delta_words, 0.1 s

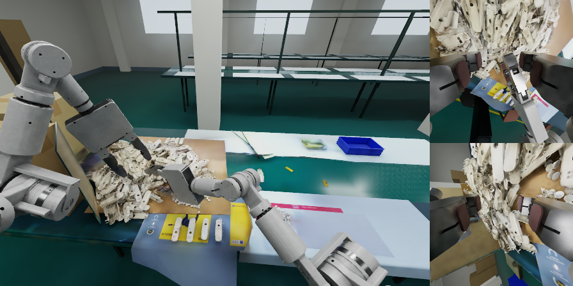R -274 592 578, -71 46 53, 37 89 -28, 100. L -333 490 571, 20 96 21, 77 -29 57, 101. Base. Camera 662, 0 55 83, 100 0 0

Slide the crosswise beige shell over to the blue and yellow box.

R right 2 near 3 cw 3 open 1 L right 0 tipaway 0 close 1 B500500500
